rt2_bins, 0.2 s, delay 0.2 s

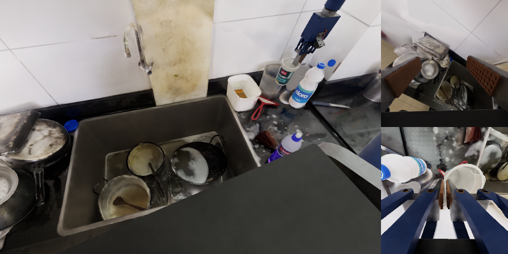R 457 -677 275, 4 7 -100, 8 99 7, 4. L 328 520 484, 80 -2 -60, 27 -88 40, 75. Base. Head -21 55. Camera 17 -23 730, 54 -21 -81, -38 -93 -1

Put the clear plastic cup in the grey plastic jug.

0 134 125 129 128 128 128 255 128 128 128 128 128 128 0 128 128 128 128 128
